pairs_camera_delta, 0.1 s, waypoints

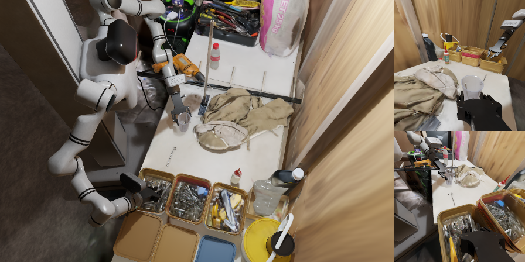R -164 249 1265, 46 -7 89, 81 44 -38, 22. L -64 -47 1447, 28 96 5, -95 29 -15, 52. Camera 1327, 0 -45 -89

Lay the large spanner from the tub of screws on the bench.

R: position x=-2 y=+23 z=+15 rotation rx=-0.2 ry=+0.1 rz=+0.4 grip=+1 | L: position x=+0 y=-1 z=+0 rotation rx=+0.2 ry=-0.1 rz=+0.0 grip=-6
